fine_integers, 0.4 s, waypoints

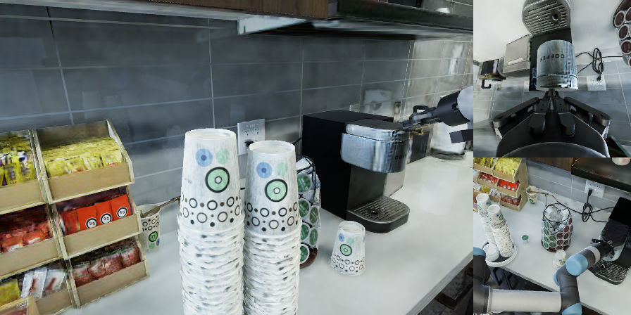R 530 -291 344, 87 -24 -42, 27 96 0, 1. Camera 147 505 503, 81 -50 -31, -53 -85 -3
52998,-29094,34386,2701,19922,-1741,99

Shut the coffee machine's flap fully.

50694,-28880,35476,2603,19971,-1745,4112
